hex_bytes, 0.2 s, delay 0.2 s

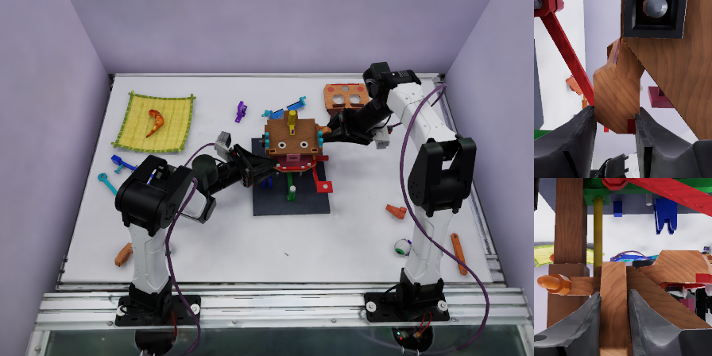R 168 805 578, -53 85 -2, 4 0 -100, 16. L 22 835 508, 84 3 54, 1 -100 4, 27. Camera 954, 1 87 49, 100 -1 0

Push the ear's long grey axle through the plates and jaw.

80080080080080080097E800800800800800800FFF
